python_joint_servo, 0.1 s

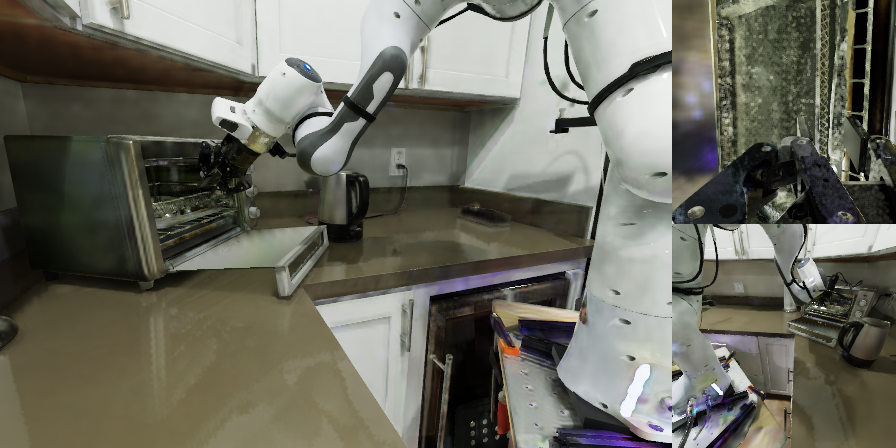R joints -17 24 6 -111 -60 185 -45, 765 -53 172, 75 -5 -66, -66 -12 -74, 30. Camera 228 525 264, 35 -91 -23, -93 -37 1
arm.servo_j([-0.302, 0.415, 0.112, -1.929, -1.053, 3.236, -0.788])
arm.gripper.move(0.030)

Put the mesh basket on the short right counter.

arm.servo_j([-0.299, 0.483, 0.119, -1.860, -1.048, 3.210, -0.804])
